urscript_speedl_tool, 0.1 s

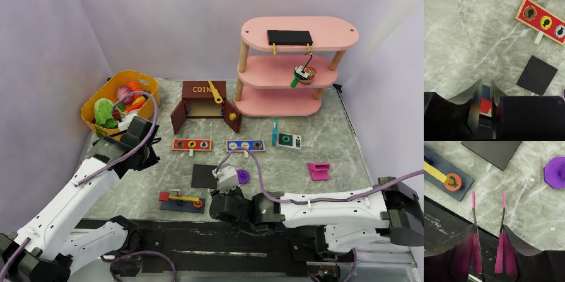R 47 742 252, -34 71 61, 87 0 49, 36. L -194 667 369, -13 80 59, 91 -14 38, 10. Camera 846, 1 83 55, 100 -1 0

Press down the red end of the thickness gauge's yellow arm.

speedl(in_tool([-0.043, -0.065, 0.022, 0.09, -0.12, -0.14]), a=5) # right
rq_move(151) # right
speedl(in_tool([-0.034, -0.004, 0.006, 0.16, -0.15, -0.17]), a=5) # left
rq_move(228) # left
